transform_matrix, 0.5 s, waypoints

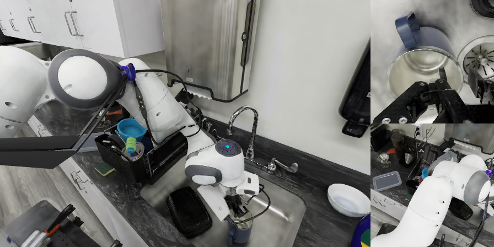R 534 -392 -59, 15 -9 -98, 51 86 0, 36. Camera 77 -478 605, 73 46 -51, 51 -86 -4
matrix: -0.846 0.511 0.151 0.534 0.502 0.860 -0.093 -0.392 -0.178 -0.003 -0.984 -0.059; gripper: 0.036

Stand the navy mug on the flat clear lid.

matrix: -0.847 0.511 0.148 0.532 0.503 0.859 -0.090 -0.391 -0.173 -0.002 -0.985 -0.059
